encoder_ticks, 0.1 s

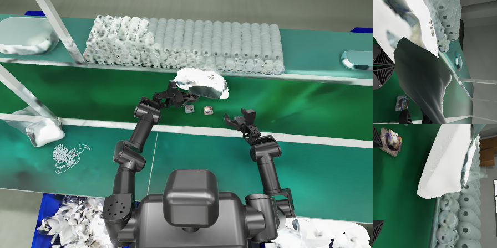R joints -8 -29 1 -109 -32 41 9, 594 -262 77, 88 31 -36, 31 -95 -8, 94. L joints -61 9 -43 -43 25 8 -55, 656 -65 144, 25 -93 -28, -96 -27 0, 0. Camera -46 7 1196, 45 0 -89, -3 -100 -1
1958,1722,2060,812,1683,2514,2150,94,1357,2151,1564,1554,2331,2144,1424,0

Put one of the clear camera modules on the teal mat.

1902,1739,2168,836,1663,2510,2046,94,1357,2151,1564,1554,2331,2144,1424,0
